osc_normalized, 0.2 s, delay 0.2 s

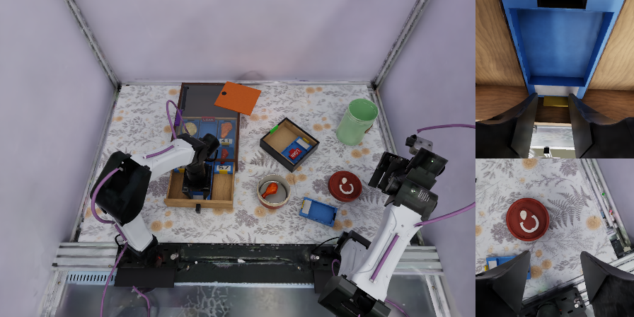R 175 -409 216, 63 -29 -72, -42 -91 0, 64. L 195 157 51, -6 3 -100, -1 -100 -3, 39. Camera -174 -3 966, 49 3 -87, 1 -100 -2

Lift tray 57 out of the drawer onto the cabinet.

[0.000, 0.000, 0.000, 0.000, 0.000, 0.000, -0.48, 0.007, -0.001, 0.022, -0.009, -0.014, 0.003, 0.11]
